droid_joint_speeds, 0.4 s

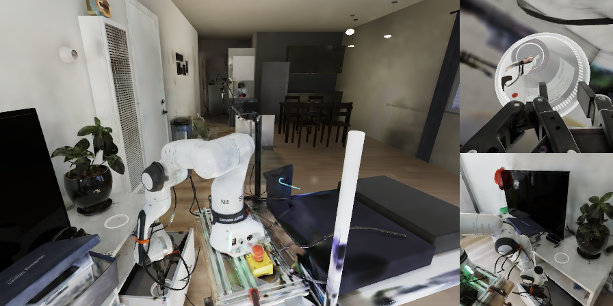R joints -51 100 4 -81 14 175 -77, 278 -298 196, -3 17 -99, -20 97 17, 37. Camera 170 668 1247, -25 -91 -33, -96 26 0

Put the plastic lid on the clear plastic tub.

[-0.05, -0.75, 0.04, -0.90, 0.01, 0.14, 0.00, 0.47]
